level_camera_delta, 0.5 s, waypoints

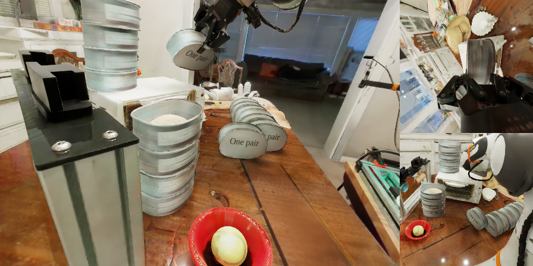R -9 13 677, -57 76 31, 49 62 -62, 56. Camera 363, 4 44 90, 100 -10 0

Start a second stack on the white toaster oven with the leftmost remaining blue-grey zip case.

R410533546531481516460
